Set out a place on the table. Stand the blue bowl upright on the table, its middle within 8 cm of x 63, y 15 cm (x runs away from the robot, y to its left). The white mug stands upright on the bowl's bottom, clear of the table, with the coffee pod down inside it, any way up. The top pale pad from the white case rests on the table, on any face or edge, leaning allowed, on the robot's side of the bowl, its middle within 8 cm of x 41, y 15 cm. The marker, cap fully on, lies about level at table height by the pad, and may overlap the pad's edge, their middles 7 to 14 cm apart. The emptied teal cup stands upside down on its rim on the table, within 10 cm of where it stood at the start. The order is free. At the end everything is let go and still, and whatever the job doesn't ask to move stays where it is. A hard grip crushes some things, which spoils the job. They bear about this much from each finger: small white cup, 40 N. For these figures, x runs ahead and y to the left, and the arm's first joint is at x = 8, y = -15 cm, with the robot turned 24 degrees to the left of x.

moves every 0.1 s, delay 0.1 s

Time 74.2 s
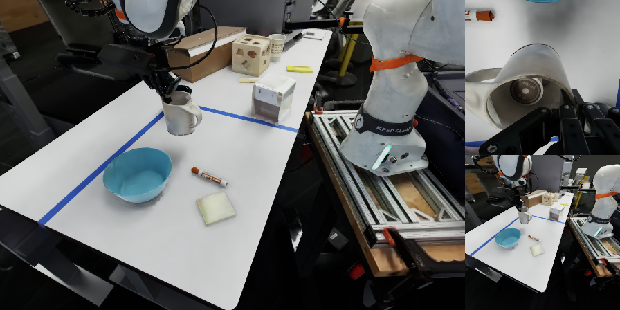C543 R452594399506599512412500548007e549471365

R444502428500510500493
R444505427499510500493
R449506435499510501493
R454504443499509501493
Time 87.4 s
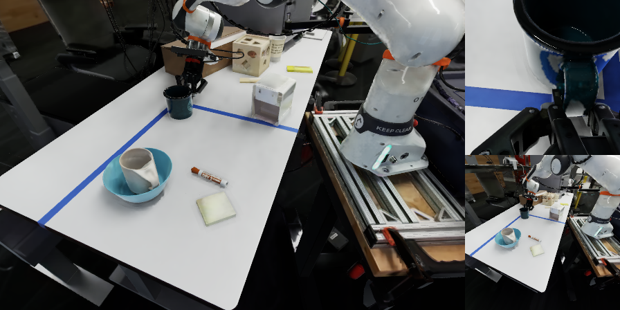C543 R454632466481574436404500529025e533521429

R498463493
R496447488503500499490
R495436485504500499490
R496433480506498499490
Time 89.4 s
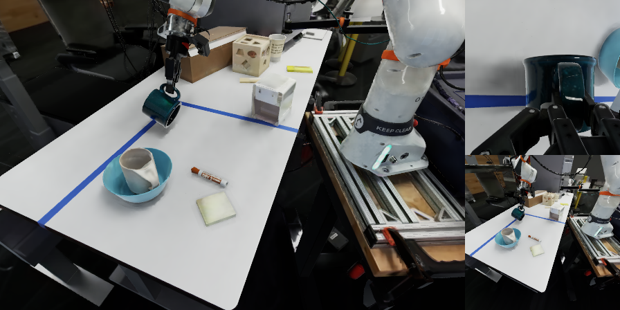C543 R447604433480578441512442419025e541486413

R487485486495469544490
R485487487493471546490
R484487486491474549490
R482486484488475553490
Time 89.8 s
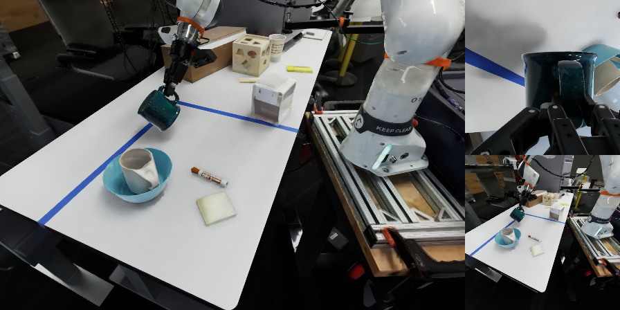C543 R447602426471563428564456437025e544488421

R482487490486482551490
R481487497484487547490
R482488506483493539490
R484491514483496531490
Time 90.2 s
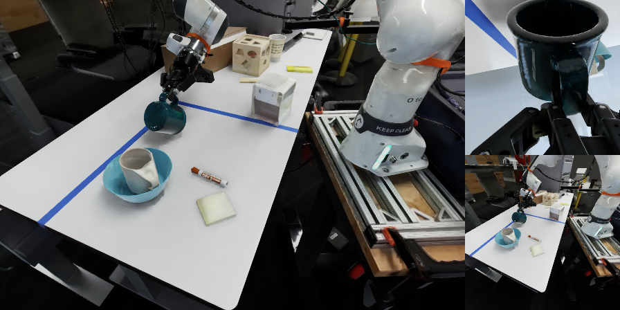C543 R447602420465538414589484457025e546497430

R489495527485499522490
R493498536487500516490
R498499546494501510490
R502499552500501506490
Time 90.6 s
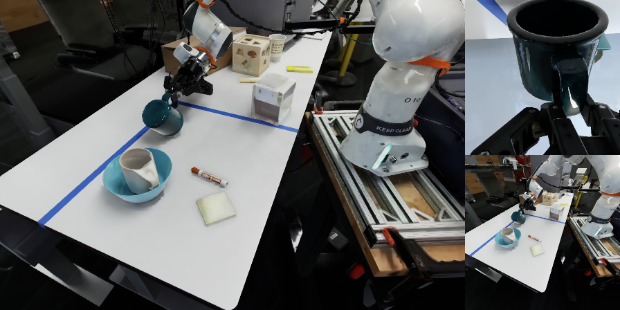C543 R448605425461519410592496460025e547509438

R507503554508500501490
R510507553514499497490
R511515550519498494490
R511522547521498491490
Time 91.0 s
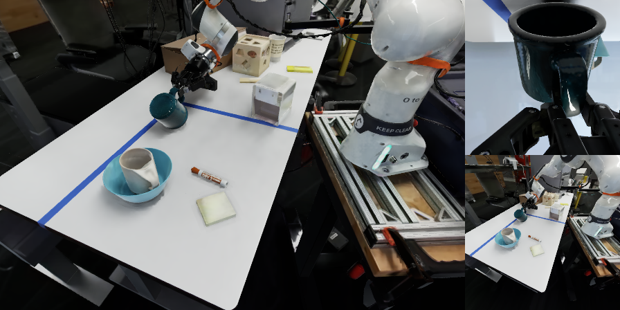C543 R451607438460523411591499459025e549513442

R509527542521499491490
R506530539521500490490
R503530533518501492490
R502529530515501493490
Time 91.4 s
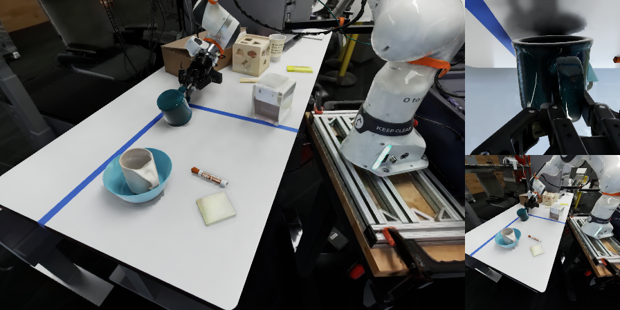C543 R456614448463539415592500460025e549512442

R500526525512501495490
R499524523509501496490
R497520520507501497490
R495518518506501497490
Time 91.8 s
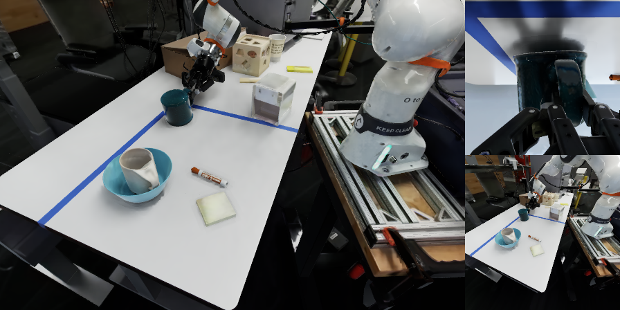C543 R458619451465546418592499460025e549512441

R494515517506500498490
R493513515506500498490
R492511514505500498490
R492510513505501498490
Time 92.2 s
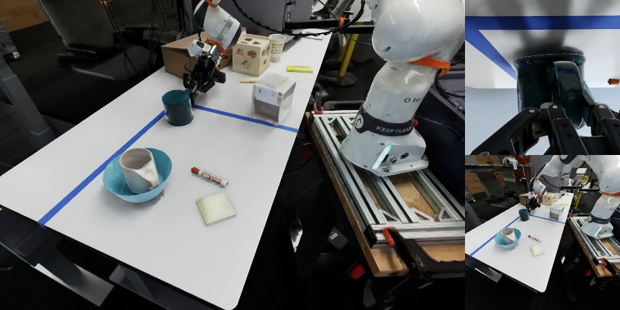C543 R459620453465547419592499460025e549514442

R492509513505501498490
R492509512505501498490
R492508511504501499490
R493506509503501499490
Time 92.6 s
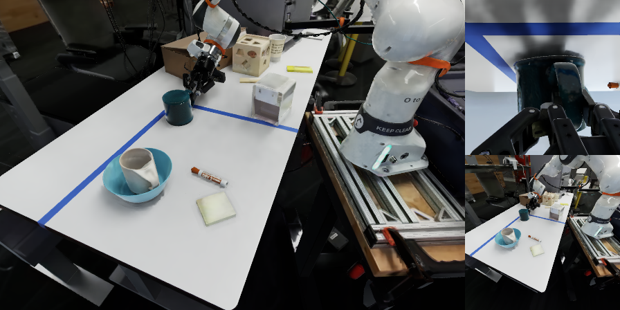C543 R459622454466549420592499460025e548514442

R495503505
R497501502
hold
hold
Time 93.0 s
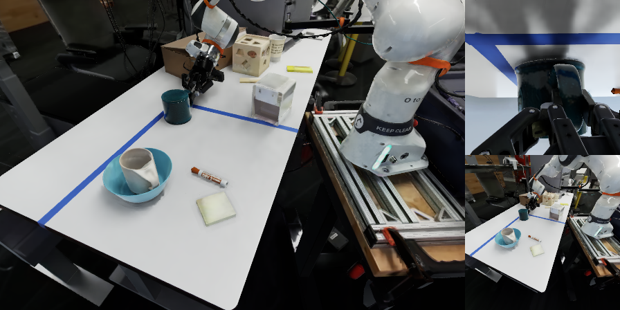C543 R457623456466551421592499460025e548516442

R500498498
R500498498
R500498498
R500498498
R500498498
R501498499
R501499499
R501499499
R501499499499500501519
R501499499499500501519
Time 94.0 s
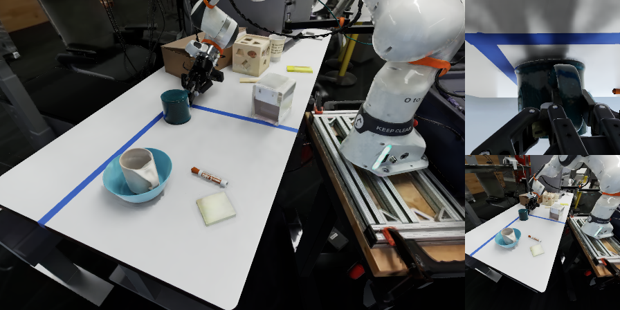C543 R457623456466551421591499460025e548516442

R501499499499500501519
R502499500499500500511
R503500500
R503500500
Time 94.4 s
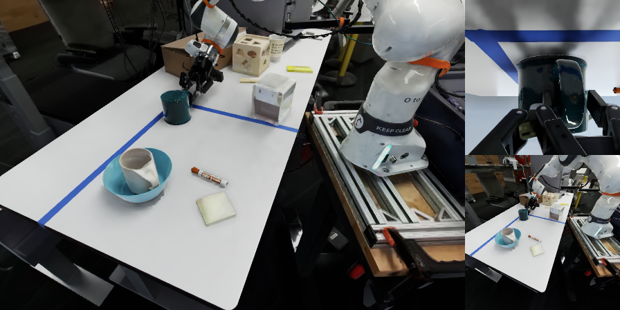C543 R456623456465551421591500460044e548516442

R503500499
R502500499
R502500498
R501500498
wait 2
R505488508503500499500
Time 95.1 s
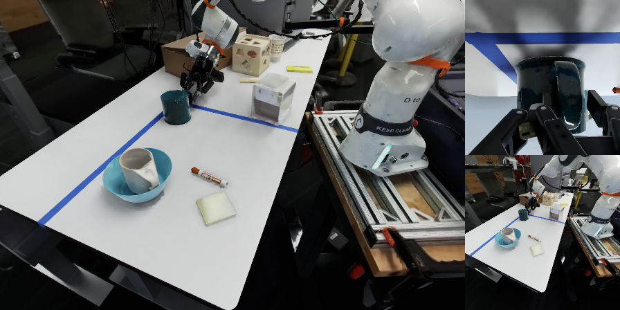C543 R457623456465551421591499459044e548515442

R508477517506500498500
R512465526509500496500
R516457531511500495500
R518453531512500494500
R520453529512500493500
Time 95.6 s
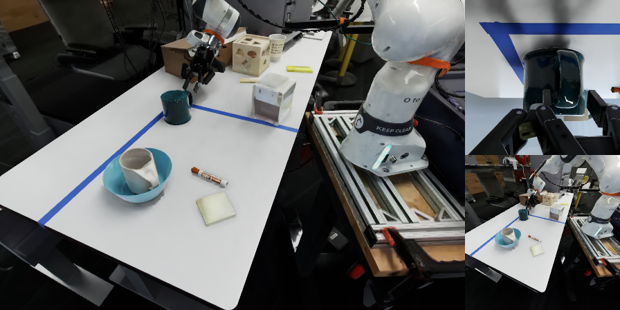C543 R458615463466556425591501459044e550511441

R519460523511500493540
R518466519509500493540
R514478510506500495540
R511488504504500496532
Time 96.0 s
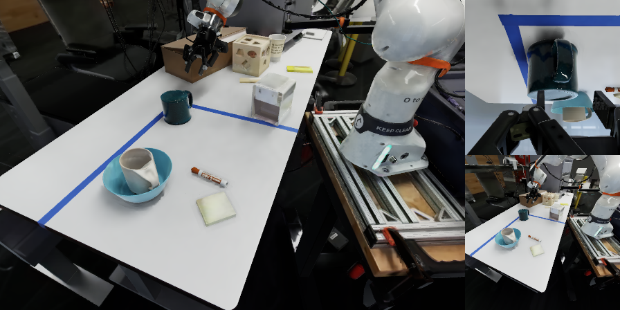C543 R462604471468565431591502459060e552502439

R508496500502500497523
R507499498502500497514
R506499499502500497505
R505498500502500498500
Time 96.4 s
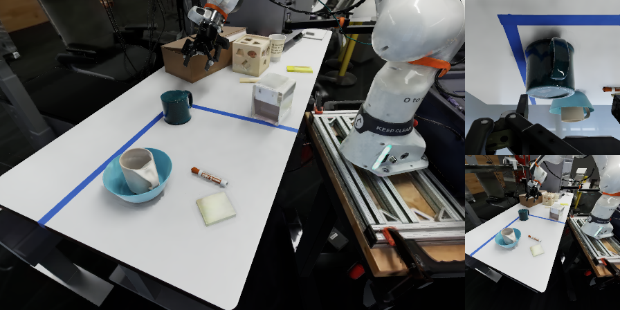C543 R463602472469566431591501459088e553500438

R503497500
R501497500
hold
hold
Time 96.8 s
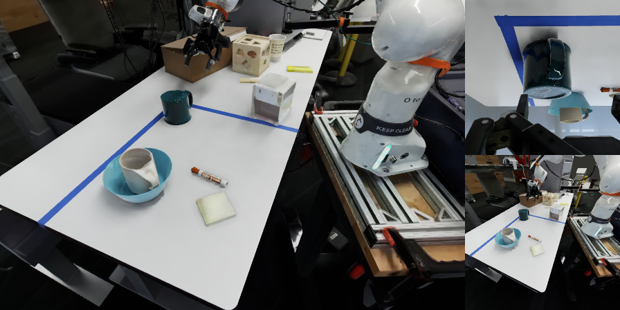C543 R464602472470567432591500459088e553499438

R499502500
R499503501
R499503502
R499502502
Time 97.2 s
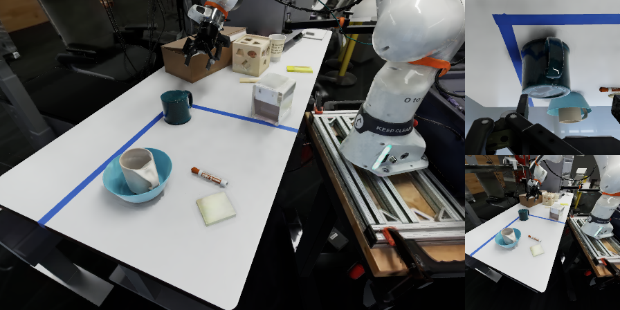C543 R464601471470567432591500460088e553498437

R498501502
R498501501
hold
hold
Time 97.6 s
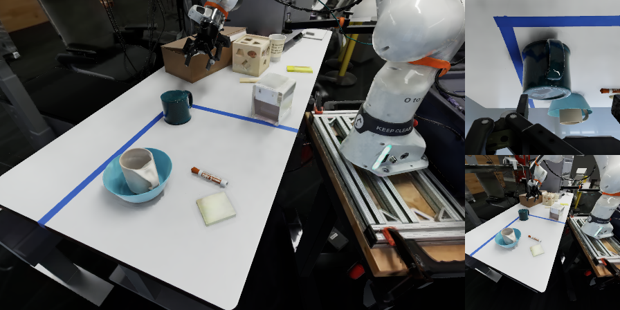C543 R464602472470568433591500459088e553498437

hold
hold
hold
hold
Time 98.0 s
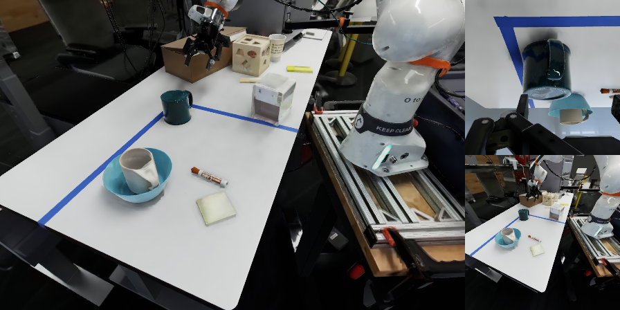C543 R464602472470568433591500459088e553498437

hold
hold
hold
hold
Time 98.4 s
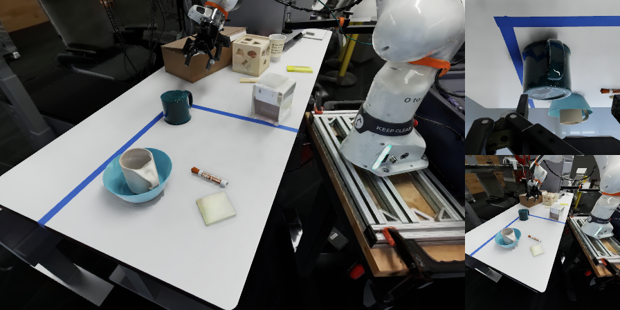C543 R464602472470568433591500459088e553498437

hold
hold
hold
hold
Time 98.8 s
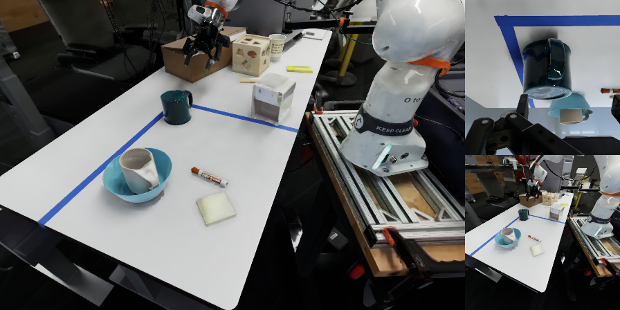C543 R464602472470568433591500459088e553498437

done
